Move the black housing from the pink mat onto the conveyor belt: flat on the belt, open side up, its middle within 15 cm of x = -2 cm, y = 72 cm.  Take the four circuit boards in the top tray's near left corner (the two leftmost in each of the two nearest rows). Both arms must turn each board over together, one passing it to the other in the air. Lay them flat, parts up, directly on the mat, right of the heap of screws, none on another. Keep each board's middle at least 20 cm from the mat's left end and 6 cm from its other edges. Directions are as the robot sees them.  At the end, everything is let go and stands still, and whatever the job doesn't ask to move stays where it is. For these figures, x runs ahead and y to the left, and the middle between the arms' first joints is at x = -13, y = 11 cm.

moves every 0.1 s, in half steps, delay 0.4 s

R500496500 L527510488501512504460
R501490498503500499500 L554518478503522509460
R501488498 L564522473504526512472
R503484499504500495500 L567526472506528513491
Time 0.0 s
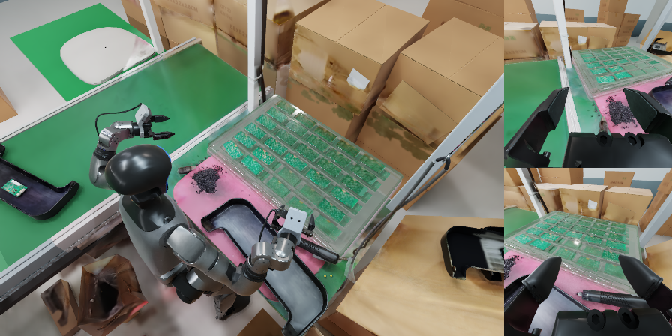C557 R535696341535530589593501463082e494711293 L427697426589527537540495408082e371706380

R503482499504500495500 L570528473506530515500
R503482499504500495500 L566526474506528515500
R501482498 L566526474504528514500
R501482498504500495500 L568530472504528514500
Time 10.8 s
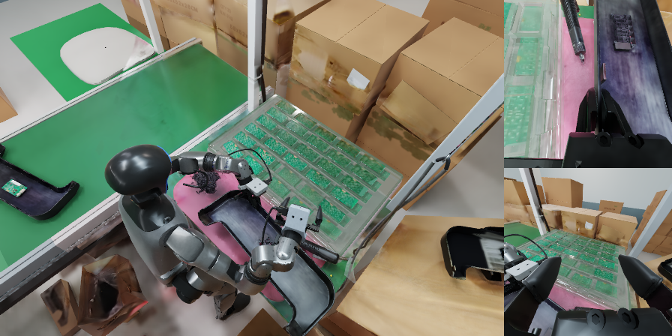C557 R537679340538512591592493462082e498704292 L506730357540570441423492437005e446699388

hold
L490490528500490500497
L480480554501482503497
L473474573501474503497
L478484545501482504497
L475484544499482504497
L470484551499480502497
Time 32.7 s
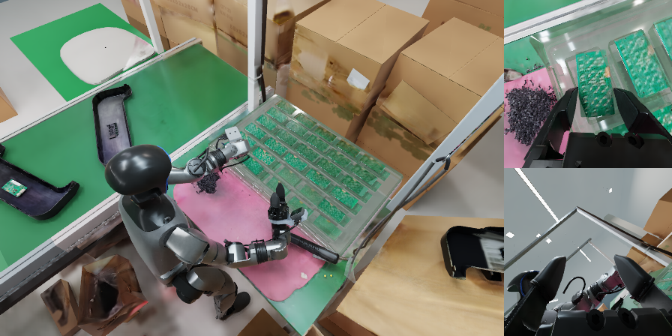C557 R519692359493422563530558576068e487724314 L482736426478583552592500539048e453695378

L499504497
hold
L499504497
L499504497
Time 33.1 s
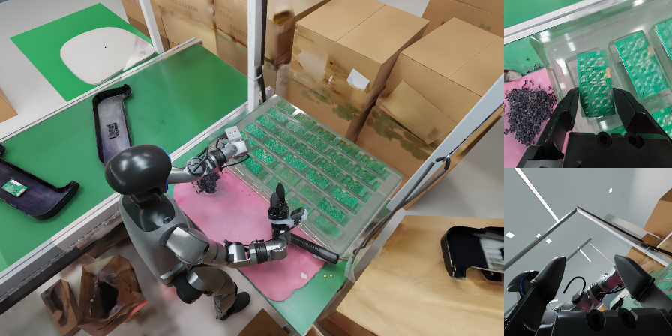C557 R519692359493422563530558576068e487724314 L482736426478583552592500539048e453695379

L499504497
L499502497
hold
R498500506 L501482503501504498490
R496500511 L506462506502508494490
R494500517 L515442518505518485490
R494502519 L523426533513526475490
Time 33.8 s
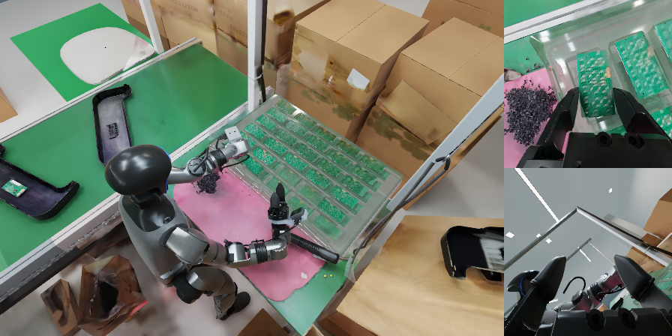C557 R519692359493422563530558576068e487724314 L482736426478583552592500540048e453696378

R494502519 L530424536517534468490
R494502519 L533430534517536468490
R494502519 L530442531517534468490
R494502519 L529448527517534468490
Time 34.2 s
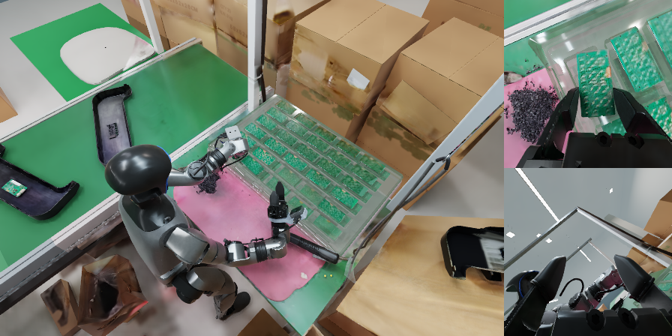C557 R519692361493422562530558576068e486724315 L483734426485584551595498532048e454696375

R494504519 L528450524517534468490
R493502521 L529448520517536468490
R493502521 L528450522518536466490
R493502521 L529450520518536466490
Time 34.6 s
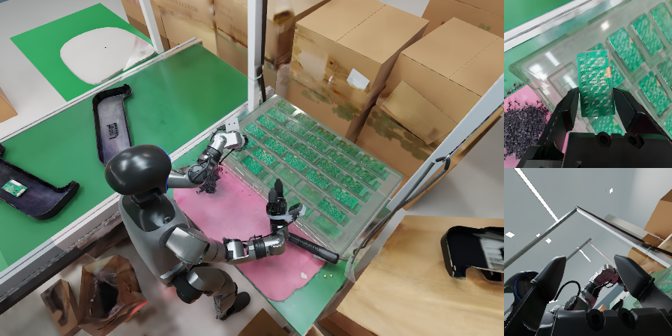C557 R518692363493422562531558576068e486724317 L488727430511582557597480511048e454697374

R493504521 L530450517518538466490
R491502520 L531448515518538466490
R493502521 L531450508516538465490
R493502521 L532448505516538465490
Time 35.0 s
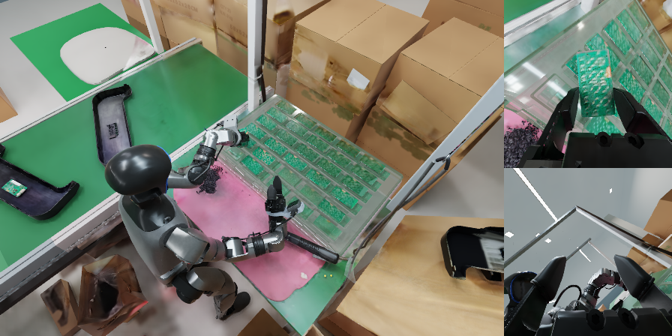C557 R517692366493422562531558576068e485724319 L492723432536575556592463489048e452701376

R493502521 L530448498516538465490
R493504521 L530446493518538466490
R493504521e497500501 L529448482516538465490
R493504521 L529446478516538465490
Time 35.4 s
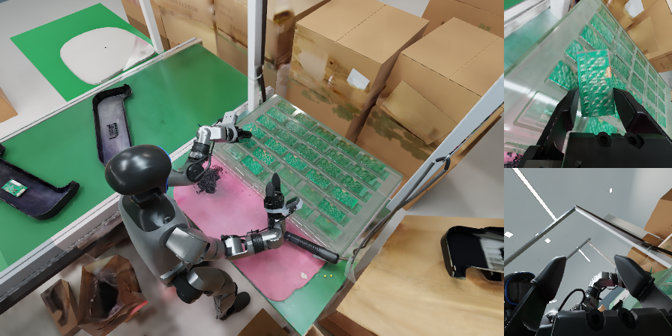C557 R516692369493422562531557576068e484724320 L495720434560563549580449468048e448704381

R491502520 L527444471516538465490
R494504519 L524440468516538465490
R494502519 L523440457516538465490
R493502521 L520438454516538465490
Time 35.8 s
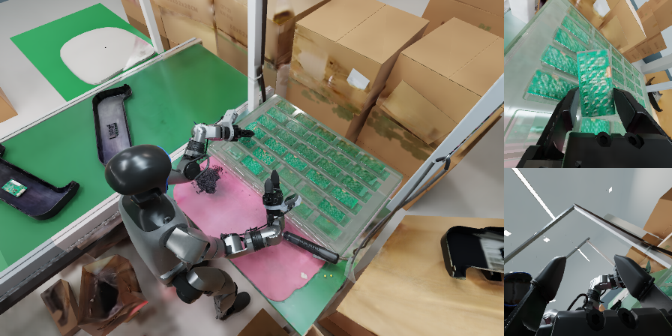C557 R515692372492422563531558575068e484724322 L500716432581546535558438447048e443708386

R492504523 L519436445516536465490
R492504523 L515432442517536463490
R493504521 L512432432517536463490
R493504521 L510432427517536463490
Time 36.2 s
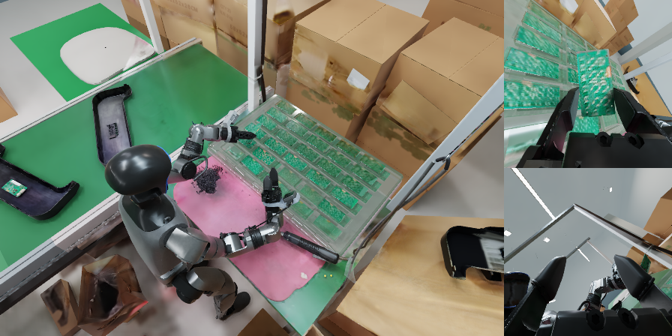C557 R514692375493422562531557576068e484724323 L503711425594530517534434433048e439710388

R494504517 L507442448513524473490
R494504517 L508444446513522475490
R492504518 L507444437511526472490
R492504516 L505450447511522474490
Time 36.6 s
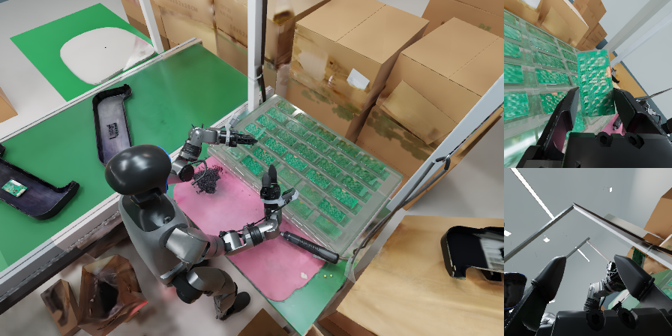C557 R514692377493422562531557576068e483724324 L505705415599515500510434426048e437713388

R492502516 L503450448511522474490
R495502515 L503450448511522474490
R492502516 L503450446511522474490
R494504513 L501458466509514480490
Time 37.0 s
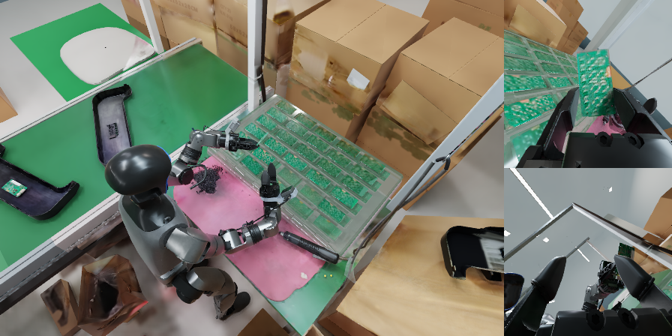C557 R513692379493422562531557576068e483724325 L506700404599504485491437423048e436715386

R494504513 L501462473508512484490
R494502511 L500464475508510484490
R494502511 L500466475508510484490
R494502511 L499466477505510485490
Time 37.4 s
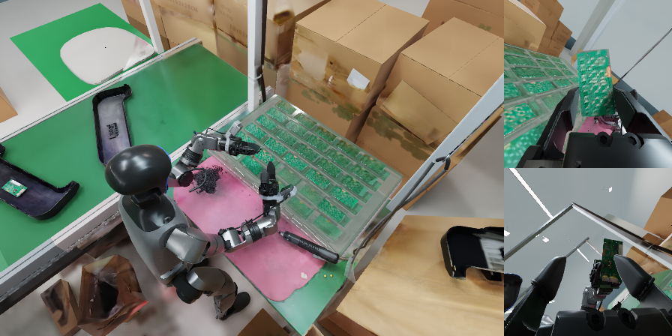C557 R513692381493422562531557576068e483723326 L507696396596494472474441423048e436715385

R494502511 L498468482504508487490
R494502511 L499470483504506487490
R494502511 L499468485505506485490
R495502509 L499468483507506485490
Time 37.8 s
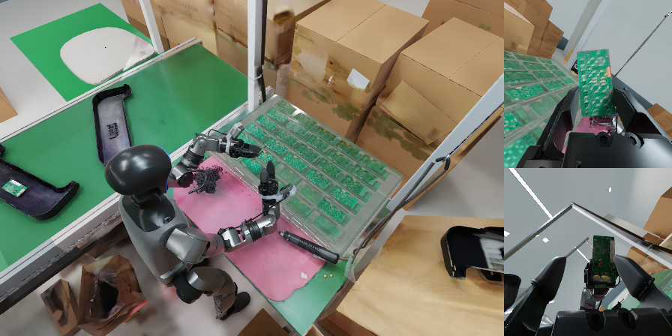C557 R512692381493422562531558576068e482723326 L507693391594490466466444424048e437715385

R495502509 L498472489506506487490
R495502509 L498476493503504491490
R495502509 L496476499503502492490
R496502505 L497476501503500492490
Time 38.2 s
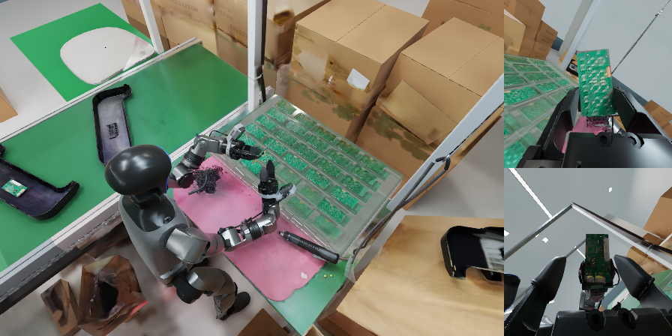C557 R512692382493422562531558576068e482723327 L508692388591487461461447425048e437716384

L497476501504500493490
L497476503505498491490
L497480503503498492490
L497486501
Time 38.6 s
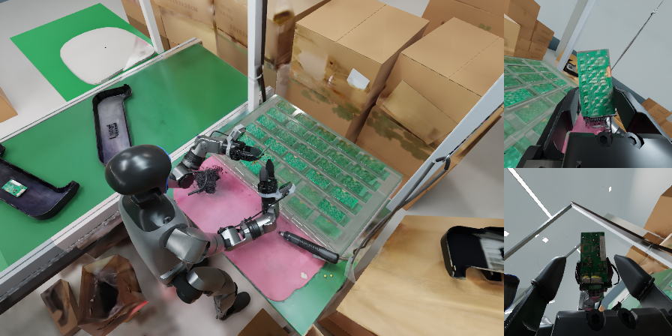C557 R512692383493422563531558575068e482723327 L508692386590486459459447426048e437715384

L499494502
hold
hold
hold
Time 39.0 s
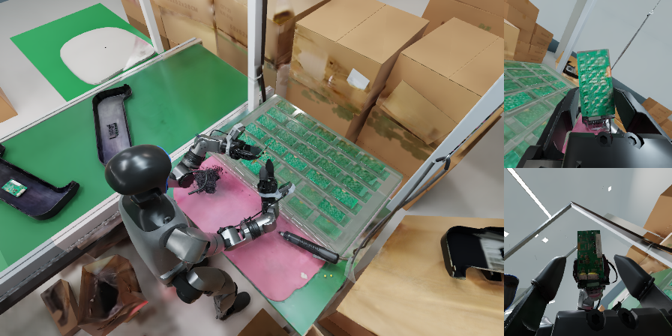C557 R512692383493422563530558575068e482723327 L507689386590484460457449425048e437715384

hold
R499478516494496487500
R497456533489494475500
R495446545489494475500
R492452548490496486500
R495474532493498496500
